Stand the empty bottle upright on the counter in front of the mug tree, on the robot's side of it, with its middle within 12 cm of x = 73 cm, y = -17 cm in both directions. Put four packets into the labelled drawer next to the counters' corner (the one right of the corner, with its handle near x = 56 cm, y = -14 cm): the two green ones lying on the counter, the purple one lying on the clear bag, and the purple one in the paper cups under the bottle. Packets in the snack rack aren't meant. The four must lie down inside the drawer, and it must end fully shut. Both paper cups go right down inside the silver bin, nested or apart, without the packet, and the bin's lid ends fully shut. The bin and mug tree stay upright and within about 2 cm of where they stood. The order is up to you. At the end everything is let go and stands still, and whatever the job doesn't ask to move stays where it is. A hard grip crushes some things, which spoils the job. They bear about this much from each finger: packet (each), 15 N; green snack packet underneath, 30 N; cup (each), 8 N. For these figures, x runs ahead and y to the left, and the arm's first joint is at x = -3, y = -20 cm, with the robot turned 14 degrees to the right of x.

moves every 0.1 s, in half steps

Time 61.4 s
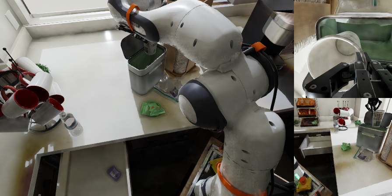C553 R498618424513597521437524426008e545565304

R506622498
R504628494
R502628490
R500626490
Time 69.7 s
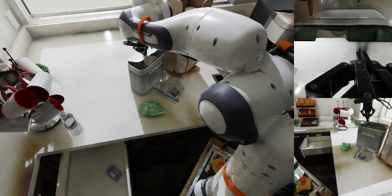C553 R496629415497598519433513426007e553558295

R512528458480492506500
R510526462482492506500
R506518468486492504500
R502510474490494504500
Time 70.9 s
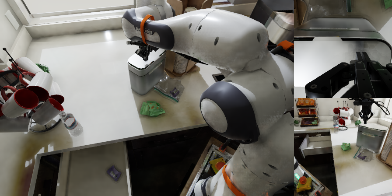C553 R497633410495599510436505423007e554558295

R502496498
hold
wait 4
R516486486
R530468474
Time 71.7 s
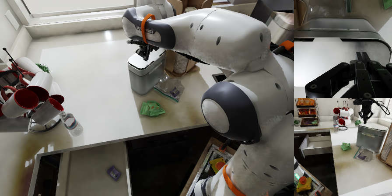C553 R498632409495599510436504423007e555557294

R558454462498516502540
R584446457498530502540
R600462465498554502538
R604484475496570500529
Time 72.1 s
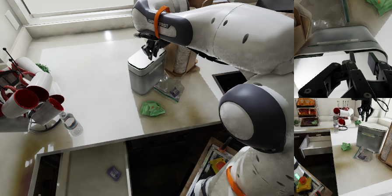C553 R508625404493599508425500434034e561554289

R600504483494582500519
R594516491494586500510
R592524495494590500500
R590528495494590498500
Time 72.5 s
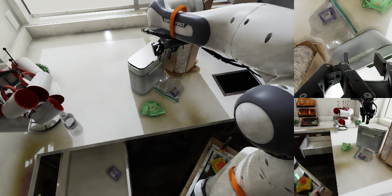C553 R522627402494600506405496470049e567553285

R588540497496592498500
R586550497496592500500
R578576499496590500500
R572600501498588500500
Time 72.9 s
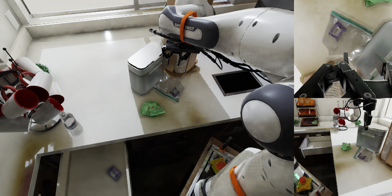C553 R532633401495600503401495509049e569552284

R556624500498578500500
R542640500500568500500
R532646500500562500500
R526648504498558500500
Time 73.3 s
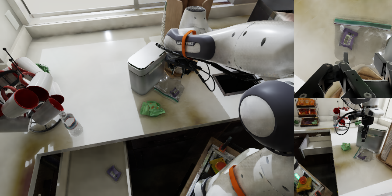C553 R540655399496600502411495546049e569553286

R520634508500546500500
R516618512500536500500
R512590514502524500500
R508570516502516498500
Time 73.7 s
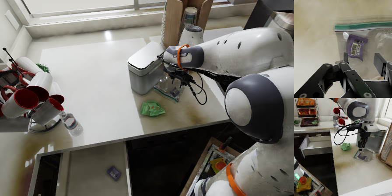C553 R542673398495600501419495558049e565554291

R506540516504512498500
R504520516504510498500
R504508516504508498500
R504502516504508500500
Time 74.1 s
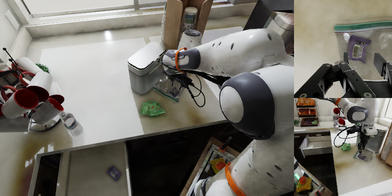C553 R543676398496600501420496560049e564555293

R504502514504506500500
R504502514504506498500
R504504512502506498500
R502504508
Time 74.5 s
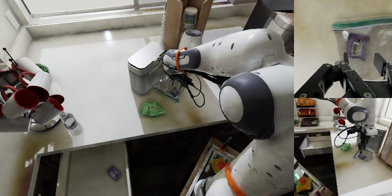C553 R543676400495600503421495562049e564555293

R500504506
R498502504
R498500504
R498498504
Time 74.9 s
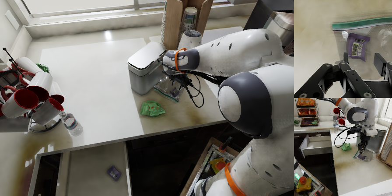C553 R543677400496600503422495562049e563556294

R500496504
R502498502
R502498502
hold
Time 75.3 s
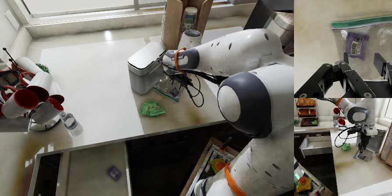C553 R543677400496600503422495562049e563556294

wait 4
R500518496
R498536496
R496552496
R494562498500498502500
R492560500
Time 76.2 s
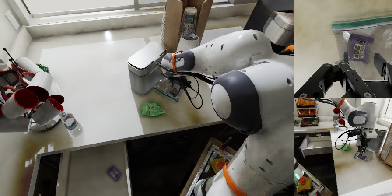C553 R543683400498600502422497563049e560557297

R492552498502496504500
R492542498504494504500
R492536496504494504500
R492524496504496506500
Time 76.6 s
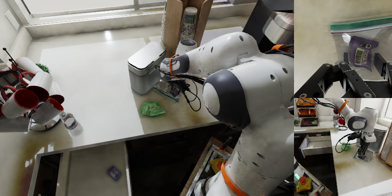C553 R543689401499600502422498563049e558559300

R492514494502496506500
R492508494502496506500
R492504496504496506500
R492504496504496506500
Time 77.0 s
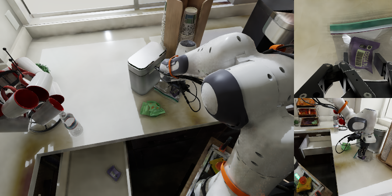C553 R543690401498600502422498563049e557559301

R492504496504496506500
R496504494502496504490
R498502492500498504490
R500500490500498502494
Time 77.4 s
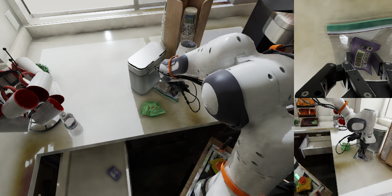C553 R542690401496600503421495561040e557559301

R504502490
R502502490
R502502492
R502502494
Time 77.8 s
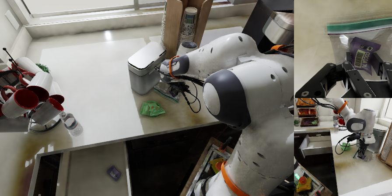C553 R542690400496600503421495561040e558559300

R502502496
R502484498
R500468500
R500444500
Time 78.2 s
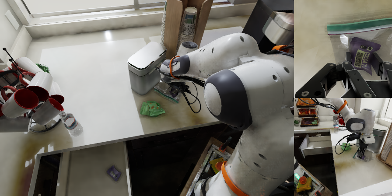C553 R542689400495600503421494561040e559558299

R502420502
R502412504
R504416506
R506436508500506498500
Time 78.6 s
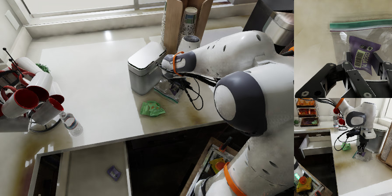C553 R541681399494600503419493559040e562556295

R508458510500506496500
R508474512498506496500
R508482512498506494500
R508484514498506494500
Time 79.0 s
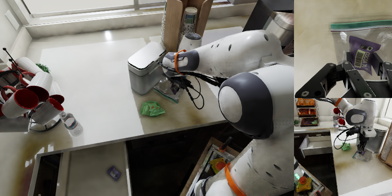C553 R541678398494600503420493559040e563555294

R508482514500506494500
R506484514500506496500
R502488512
R498494506
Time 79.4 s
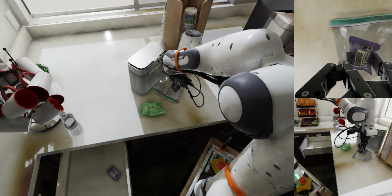C553 R543676400495600503421495561040e563555294

R498500504
R498504502
R500506500
R502506500
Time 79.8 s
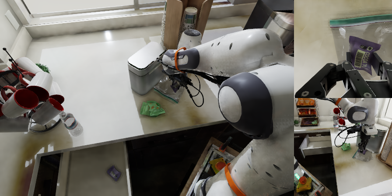C553 R542676400496600503421495562040e563555294

R502504502
hold
hold
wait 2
R478496484500496500500
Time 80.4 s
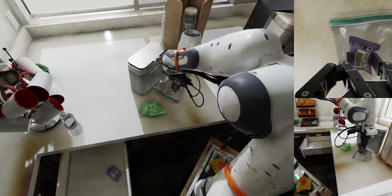C553 R542676400496600503421495562040e563556294

R456494464500492500500
R424488435500488500500
R401484407500484502500
R387478385500482504500
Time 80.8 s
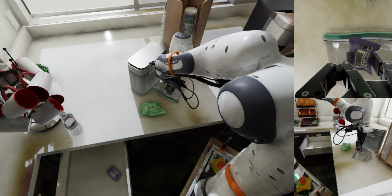C553 R534676396498600502418497557040e562555292

R387474375500482504500
R391472373502482504500
R395474373502482504500
R397478375502482504500
